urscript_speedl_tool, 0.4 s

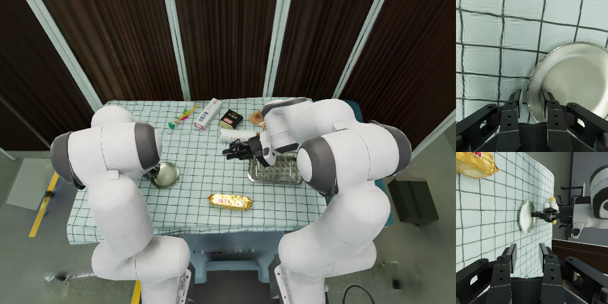R -3 955 576, -88 48 -3, -48 -88 -1, 30. L -352 1102 555, 8 100 0, 100 -8 6, 26. Camera 1123, 0 85 52, 100 1 0

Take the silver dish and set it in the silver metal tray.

speedl(in_tool([0.000, 0.000, 0.000, 0.00, 0.00, 0.00]), a=5) # right
rq_move(164) # right
speedl(in_tool([0.001, 0.001, 0.000, -0.01, 0.00, 0.01]), a=5) # left
rq_move(254) # left
